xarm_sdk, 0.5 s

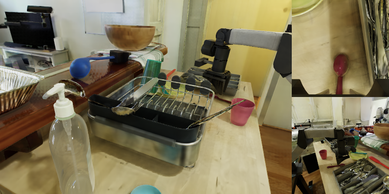R 370 -226 47, 4 -2 -100, -30 -96 1, 40. Camera 382 619 380, 37 -82 -44, -91 -42 2
arm.set_servo_cartesian([369.5, -226.3, 47.0, 179.5, -2.3, -17.1])
arm.set_gripper_position(459)

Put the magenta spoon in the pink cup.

arm.set_servo_cartesian([370.5, -228.1, 31.4, 179.8, -0.8, -17.2])
arm.set_gripper_position(461)
